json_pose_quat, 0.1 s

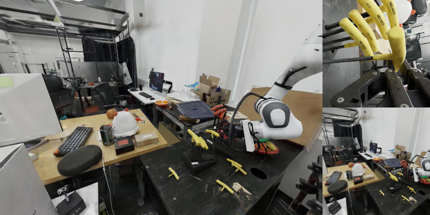R 580 -68 204, 88 37 -31, 40 -19 90, 17. Camera 329 530 569, 71 -61 -36, -65 -76 1
{"arm": {"position": [0.580, -0.068, 0.204], "rotation": [0.238, 0.553, 0.591, 0.537], "gripper": 0.017}}

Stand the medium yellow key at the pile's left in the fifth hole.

{"arm": {"position": [0.594, -0.078, 0.177], "rotation": [0.271, 0.584, 0.536, 0.545], "gripper": 0.000}}
